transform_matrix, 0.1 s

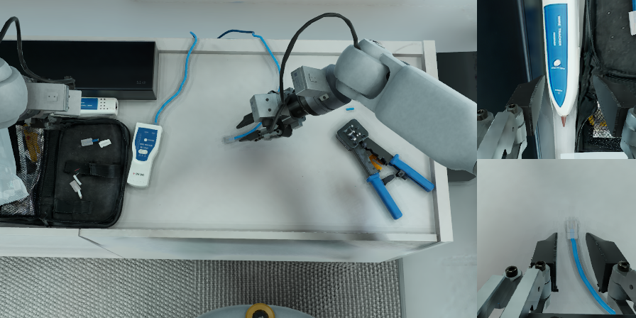R 498 45 46, -15 69 -71, 98 21 0, 28. L 536 412 75, 28 0 -96, -96 2 -28, 46. Camera 156 47 1091, 27 0 -96, 2 -100 0
right matrix: -0.146 0.978 -0.148 0.498 0.698 0.208 0.685 0.045 0.701 -0.003 -0.713 0.046; gripper: 0.028
left matrix: -0.023 -0.960 0.280 0.536 -1.000 0.023 -0.005 0.412 -0.002 -0.280 -0.960 0.075; gripper: 0.046

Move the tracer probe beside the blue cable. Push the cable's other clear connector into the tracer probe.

right matrix: -0.158 0.975 -0.158 0.501 0.701 0.223 0.678 0.044 0.696 -0.003 -0.718 0.043
left matrix: 0.003 -0.957 0.289 0.540 -1.000 -0.002 0.004 0.418 -0.003 -0.289 -0.957 0.073; gripper: 0.047
